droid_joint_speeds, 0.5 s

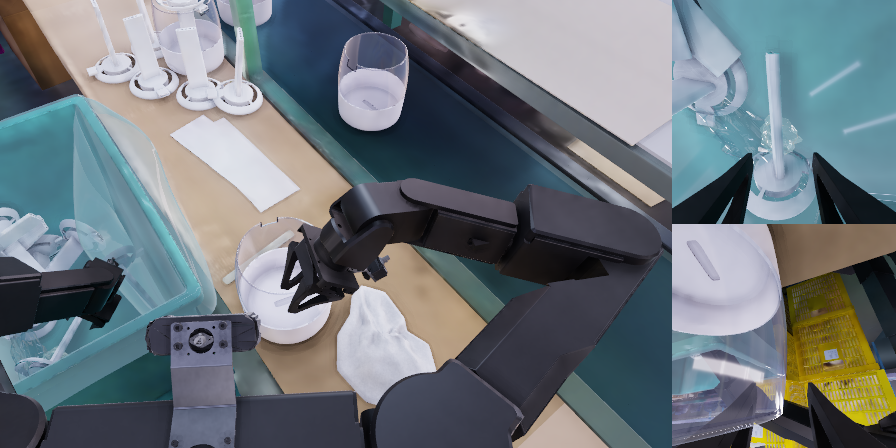R joints -81 49 79 -126 82 -28 -61, 245 -69 163, -23 61 -76, -97 -24 10, 39. L joints 62 -40 -114 73 73 39 -68, 409 398 -205, -11 53 -84, -24 -84 -49, 46. Camera -88 -90 778, 59 -6 -80, -7 -100 3

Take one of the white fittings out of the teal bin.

[0.02, 0.00, 0.00, -0.01, 0.03, 0.01, 0.01, 0.60, -0.06, 0.02, 0.01, -0.17, 0.04, -0.11, 0.11, 0.54]
